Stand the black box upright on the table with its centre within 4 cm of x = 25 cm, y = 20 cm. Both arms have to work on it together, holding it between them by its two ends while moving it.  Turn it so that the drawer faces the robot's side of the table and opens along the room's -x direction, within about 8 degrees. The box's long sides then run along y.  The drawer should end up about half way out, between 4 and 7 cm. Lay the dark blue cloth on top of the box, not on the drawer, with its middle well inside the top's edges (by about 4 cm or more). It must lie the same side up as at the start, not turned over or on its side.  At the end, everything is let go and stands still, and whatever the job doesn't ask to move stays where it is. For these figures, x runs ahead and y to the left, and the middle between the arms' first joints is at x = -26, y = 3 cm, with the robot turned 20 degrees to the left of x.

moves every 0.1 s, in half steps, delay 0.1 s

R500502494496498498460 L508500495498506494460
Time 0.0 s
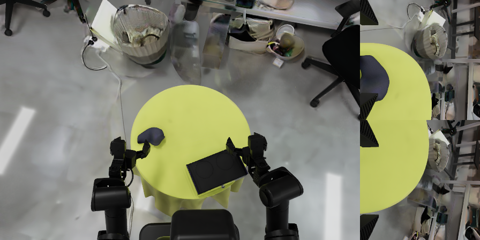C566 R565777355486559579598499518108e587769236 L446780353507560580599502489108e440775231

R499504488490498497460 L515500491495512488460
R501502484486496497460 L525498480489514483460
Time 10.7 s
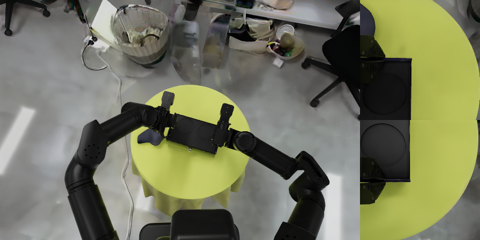C566 R544796357509596528595500468006e606730290 L486795375509596527595500469006e428693304

R492506501 L496510504
R494508502500500500495 L498512504498500500495
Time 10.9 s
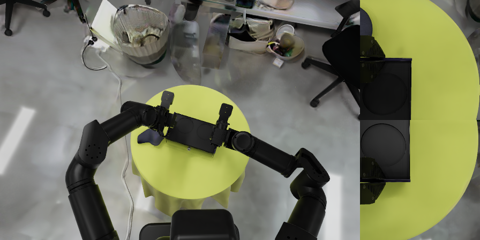C566 R544796357509596528595500468006e606729291 L486796376509596527595500469006e429694304

R492512503 L497514508
R490514503498502502495e495484512 L495516508498502500495
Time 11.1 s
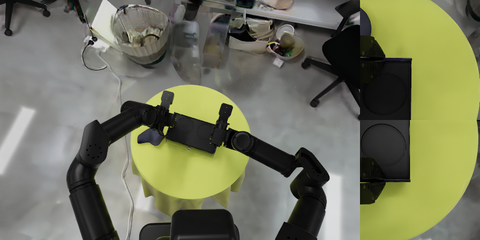C566 R544796358510596528595500467006e606728291 L486796376509596527595500468006e429695304

R490512499e497478512 L494514504
R496504498 L498508500
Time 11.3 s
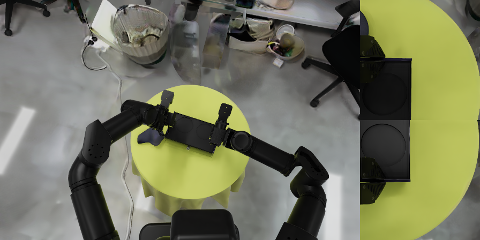C566 R543798358509596527594501466006e605727292 L485797377509596527594500467006e430695304

R496504498 L500506498
R496504496 L500504496
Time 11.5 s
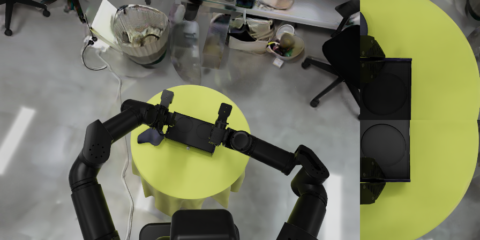C566 R543798358509596527594500466006e605726293 L485798378509596527594500467006e431695304

R496504496 L500504496
R496504496 L500504496
R496504496 L500504498
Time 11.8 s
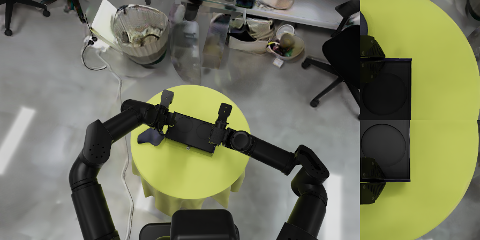C566 R543798358509596527594500466006e605726293 L485798378509596527594500467006e431695304

R498504496 L500504498
R498502496
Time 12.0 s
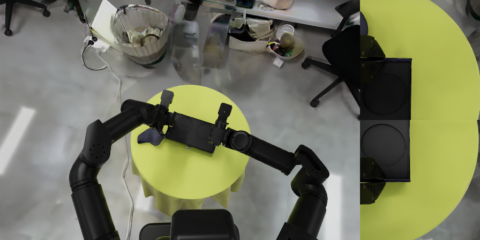C566 R543798358509596527594500466006e605726293 L485798378509596526595500467006e431695304

R498502496
R498502496500500500534 L500500498500500500540
R498500498500500500534 L500498498500500500540
R494484496500500500529 L490482495500508500540
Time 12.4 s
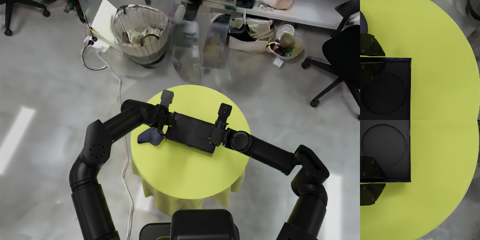C566 R543798358509596527594501467017e605726293 L486798378510596526595500468020e431695304

R492470497502500498513e501472512 L481462493500514500540
R469456490e493470519 L463456493502524502540
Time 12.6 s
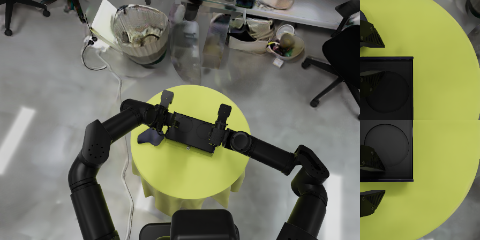C566 R542796356509596526594500467037e605724293 L484795377511596526593499463052e429693304

R457452483508500497500 L453466487502534502540
R465468486 L463484489500522502540
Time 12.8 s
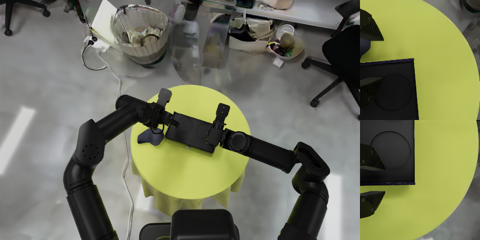C566 R538792355510595528594500466038e604723295 L480791376514596525588499452078e426690302

R459480481506498500500 L465490488500520500530
R452482477506500498500e472480524 L459492483500532500518
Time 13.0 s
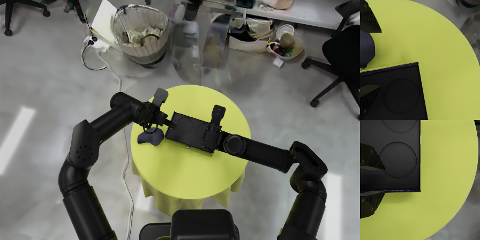C566 R536790353510595529594500467038e603722296 L478790375516596524585499448095e424689301

R454488479e476470524 L459492489500522502508
R459486483506498498500 L465494486500522500500e471500486
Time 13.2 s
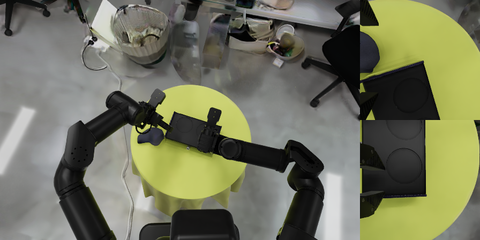C566 R530789350510595530594501467038e600721297 L474790374518596523580499439107e421688300

R450488477508502497500 L461498483500532500500e463502483
R452492477 L467500488500520500500
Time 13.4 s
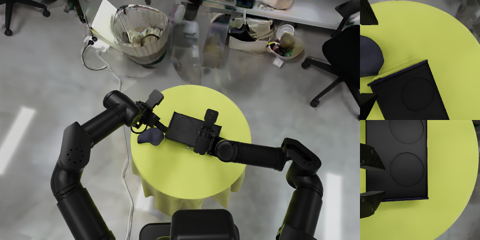C566 R527788349511594532594500466038e598720299 L471789373520596521573500432108e418687299

R456502479504498498500e463480521 L473502486500522500500
R448504478508500497500e450474526 L461502485502532500500
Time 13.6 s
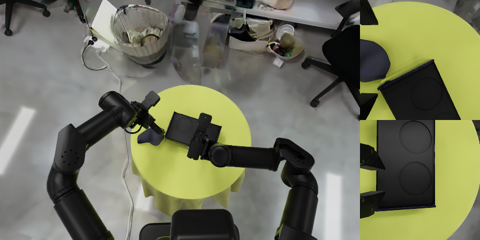C566 R522789346511594533594501467038e594720301 L468789371522595519567499426108e415688297

R457500483506498498500 L463502491500520500500
R461514487506498498500 L469508488500520500500
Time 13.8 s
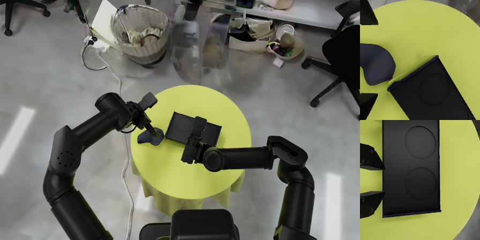C566 R517789343512593535594501467038e589718303 L465790370525595517560499420108e413687296

R455528489506502498500e445496514 L463512489502532500500
R463524485e453484515 L465514488500520502500
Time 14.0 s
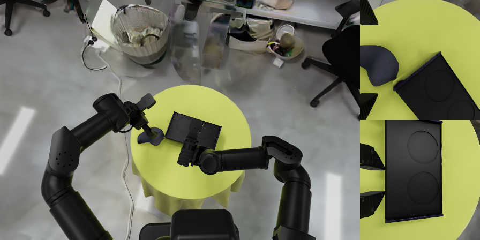C566 R513791342512592536594501467038e586718304 L462790369527595516552499414108e412687295

R476528498504498498500 L471524490500520502500
R478538508 L477528492502528500500
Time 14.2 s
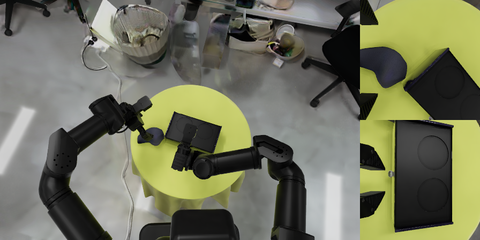C566 R509795341512592537595501467038e580718305 L459791368528595513542500409108e410688294

R480540499 L473532488500520500500
R490530503e472490506 L481536491498512500500
